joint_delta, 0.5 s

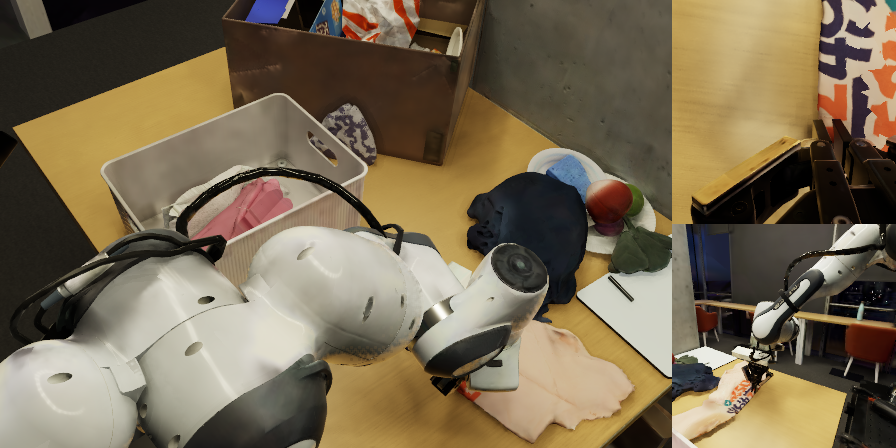R joints -1 51 6 -91 9 144 75, 698 88 21, 4 18 -98, 98 19 7, 9. Camera 228 -278 959, 39 57 -72, 83 -56 0

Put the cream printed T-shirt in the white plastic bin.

R499413508420506488508491
